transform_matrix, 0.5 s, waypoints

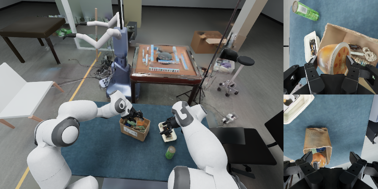R 438 -207 267, 0 62 -78, -94 27 21, 85. L 542 -30 188, -16 -58 -80, -7 81 -58, 61. Camera -46 -66 1125, 69 2 -73, 6 -100 3
right matrix: -0.342 -0.940 0.004 0.438 -0.733 0.270 0.625 -0.207 -0.588 0.211 -0.781 0.267; gripper: 0.085
left matrix: -0.984 -0.072 -0.164 0.542 0.037 0.814 -0.580 -0.030 0.175 -0.577 -0.798 0.188; gripper: 0.061

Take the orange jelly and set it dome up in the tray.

right matrix: -0.182 -0.978 -0.099 0.508 -0.422 -0.013 0.907 -0.148 -0.888 0.207 -0.410 0.310
left matrix: -0.982 -0.157 -0.105 0.515 -0.021 0.643 -0.765 -0.050 0.188 -0.749 -0.635 0.288; gripper: 0.021
